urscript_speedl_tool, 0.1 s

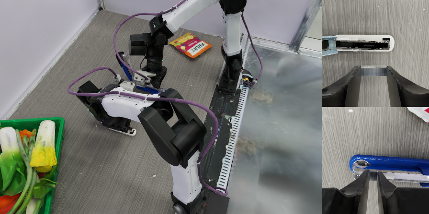R -17 822 723, -8 93 -36, -92 7 37, 11. L -131 786 517, 18 82 54, 95 0 -32, 33. Camera 868, 0 80 60, 100 0 0

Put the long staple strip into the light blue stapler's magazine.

speedl(in_tool([-0.017, 0.001, -0.006, -0.02, 0.38, 0.00]), a=5) # right
rq_move(238) # right
speedl(in_tool([0.000, 0.000, 0.000, 0.00, 0.00, 0.00]), a=5) # left
rq_move(169) # left
